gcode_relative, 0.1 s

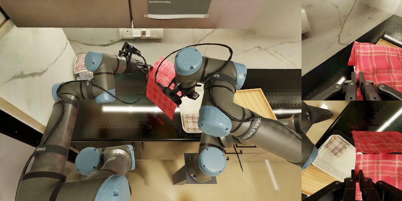R 268 -154 367, 25 -15 -96, 70 71 7, 9. L 422 5 366, 43 -70 -57, -77 -62 17, 9. Camera -136 2 996, 50 0 -86, 0 -100 1

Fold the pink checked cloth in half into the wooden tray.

T1 G91 G1 X1.0 Y-4.8 Z1.8 A0.0 B-0.1 C0.5 S0.0
T2 G91 G1 X-0.5 Y-3.5 Z1.8 A-0.2 B0.2 C0.3 S0.0
